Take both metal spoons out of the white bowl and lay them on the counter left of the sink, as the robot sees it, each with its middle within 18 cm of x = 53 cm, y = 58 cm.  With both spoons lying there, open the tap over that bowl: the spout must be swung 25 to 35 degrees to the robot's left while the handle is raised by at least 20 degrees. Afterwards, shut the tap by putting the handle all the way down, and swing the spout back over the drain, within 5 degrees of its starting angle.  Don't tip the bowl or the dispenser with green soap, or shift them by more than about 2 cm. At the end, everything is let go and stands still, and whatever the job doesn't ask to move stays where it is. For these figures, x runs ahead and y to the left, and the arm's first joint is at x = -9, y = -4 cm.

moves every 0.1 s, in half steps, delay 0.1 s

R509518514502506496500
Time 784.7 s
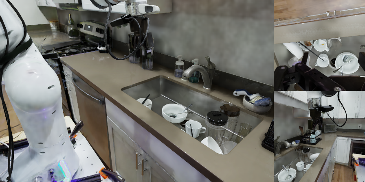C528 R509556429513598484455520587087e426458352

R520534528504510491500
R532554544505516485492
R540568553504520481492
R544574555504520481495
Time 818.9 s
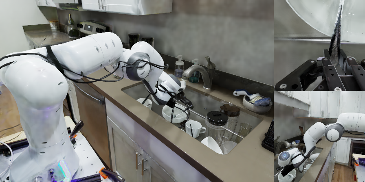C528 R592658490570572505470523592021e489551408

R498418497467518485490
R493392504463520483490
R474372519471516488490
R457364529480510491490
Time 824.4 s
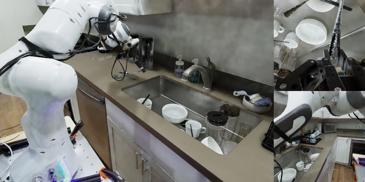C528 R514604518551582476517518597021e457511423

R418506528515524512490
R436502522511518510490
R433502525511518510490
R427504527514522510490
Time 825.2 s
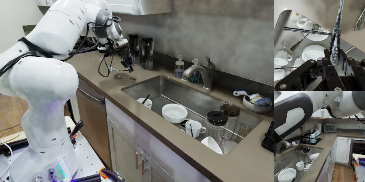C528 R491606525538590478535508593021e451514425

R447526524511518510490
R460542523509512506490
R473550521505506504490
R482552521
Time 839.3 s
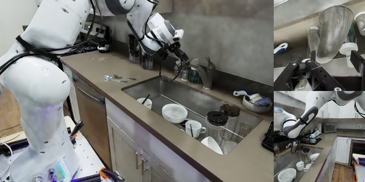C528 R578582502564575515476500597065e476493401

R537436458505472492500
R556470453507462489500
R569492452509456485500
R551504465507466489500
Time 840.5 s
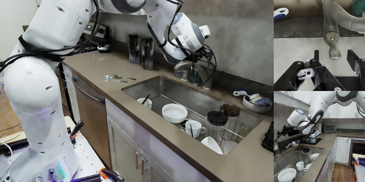C528 R600573486563564543443501582053e488492387

R543520542505496497486
R539512532505498497491
R535506525505498497487
R532504520503498498493
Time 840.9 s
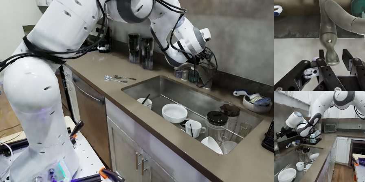C528 R603576490563563545441501581037e491497388

R528504518503498498482
R525504517503500498487
R528500518503500498473
R530494521503500498474
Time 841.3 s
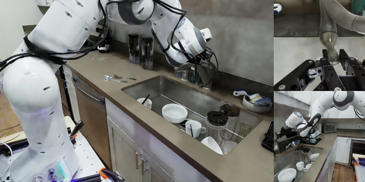C528 R604576491563563546441501581026e492498388

R541486528503500498474
R551480536503500498474
R559476541
R560476543
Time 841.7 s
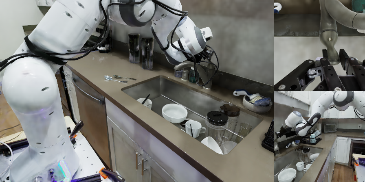C528 R605575492562564545441501581026e493499387

R558480539505500497490
R554486537505500497490
R550490535505500497490
R548492531505500497490
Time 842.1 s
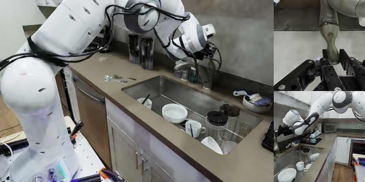C528 R609572495563564545441501581026e495503387

R544494529505500497490
R542496526
R539498525
R534500521
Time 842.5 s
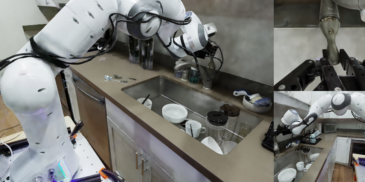C528 R612571497563563545441501581026e496506388

R530500517
R527502513
R525502513
R524502511
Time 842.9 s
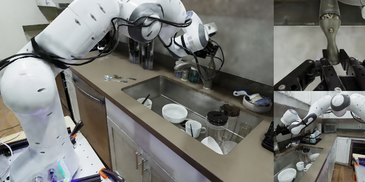C528 R613571498563563545441501581026e497508389

R523502509
R521502511
R521504511
R502506496
R485508484
R467514471
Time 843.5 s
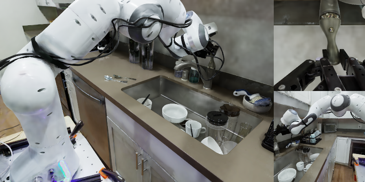C528 R613571498563563546441501581026e497508389

R454518461
R453518459
R449522456
R450524458
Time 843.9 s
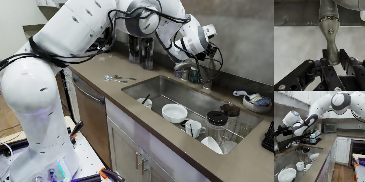C528 R610572496564560548440500580026e495504389

R455522462
R457520466
R461518468
R465516470
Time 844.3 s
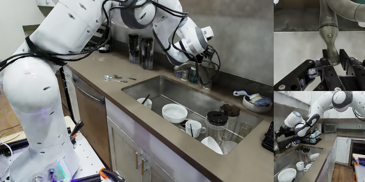C528 R607574493564561547441500581026e493501389

R467516474
R468514475
R468514475
R471514476
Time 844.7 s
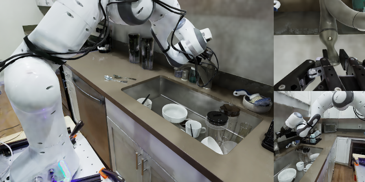C528 R605576491564561547441500581026e491499390

R473510479
R477508482
R478504483
R479504485
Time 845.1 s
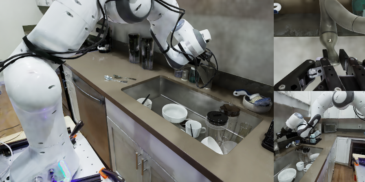C528 R604577491564561546441500581026e490498391

R480504484
R480504484
R480504484
R480504484
R477504482
R476506480
R473506479
R472506478
R472506478499498503527
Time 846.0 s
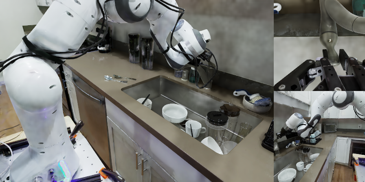C528 R604577491565561546442500581026e490498391

R472506478499498503527
R448492474497504507538
R431468477498514508529
R416456501496524512525
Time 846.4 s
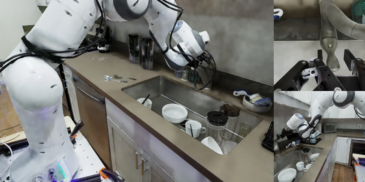C528 R601579489564562545442500582048e488496392

R405458517491534515516
R421468517491530515507
R422480526492532517500
R427492530493534519500
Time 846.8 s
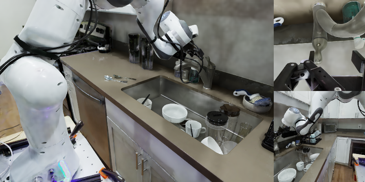C528 R589574493565568534453500588068e479488394

R437498528493532519500
R441514535495530518500
R452528537495528515500
R475552528498520508500
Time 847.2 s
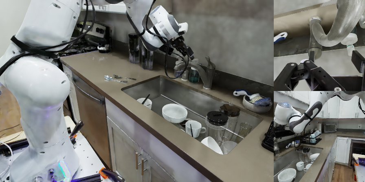C528 R577576497562576520468501595068e474487397

R493574523500512504500
R511584510501504502500
R524582497502500499500
R528550480505490497500
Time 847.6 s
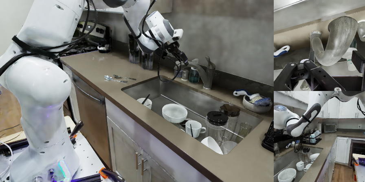C528 R574586497560578516472502596068e474489399

R528522466507482496500
R529504444505474497500
R529496425503468498500
R527490419501468497500
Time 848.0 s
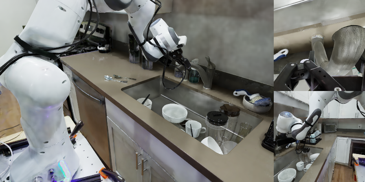C528 R578592492559578522465500594069e477491398

R521486421501470497500
R515484434502472499500
R513484445502472499500
R504484465502480499500
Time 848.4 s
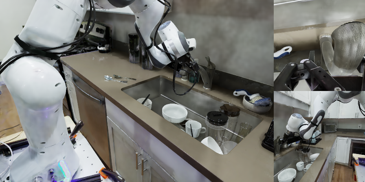C528 R584592481556577530453500588069e481488391

R500486481502486499500
R475464490502492499500
R454444491502494499500
R428412479502496499512
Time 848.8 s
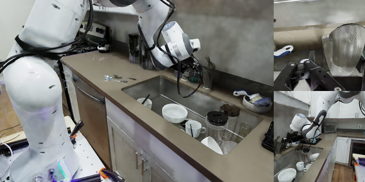C528 R584591477554577533448500585069e482486386

R409390465502496499512
R395380446499498498516
R385380430497498499507
R412414435496500500506
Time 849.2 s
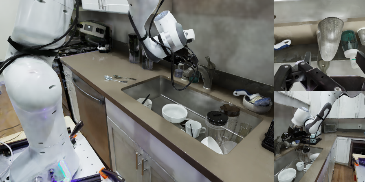C528 R574578475554576536446499584084e474477381

R442448449
R469478465
R487494480
R495498489
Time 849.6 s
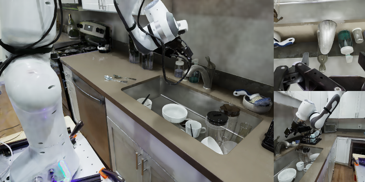C528 R565569469554577534446500584087e464468374

R501496494
R501492497
R502492499
R500492500
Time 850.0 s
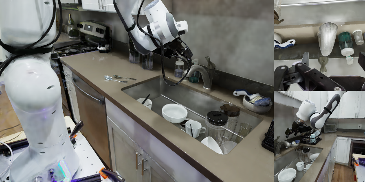C528 R565570468554577534446500584087e464468373

R500496500
hold
hold
hold
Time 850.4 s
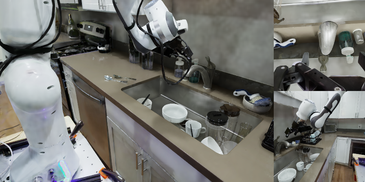C528 R565569468554577534446500584087e464468373

hold
hold
hold
hold
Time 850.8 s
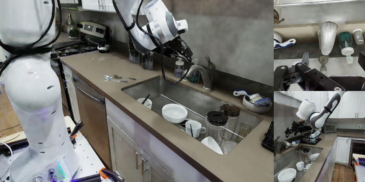C528 R564569468554577534446500584087e464468373

hold
hold
hold
hold
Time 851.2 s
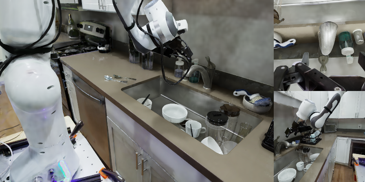C528 R564569468554577534446500584087e464468373

hold
hold
hold
hold
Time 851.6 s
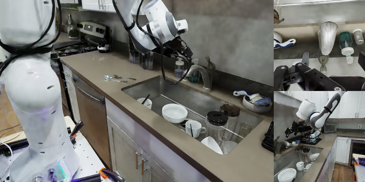C528 R564569468554577534446500584087e464468373

done
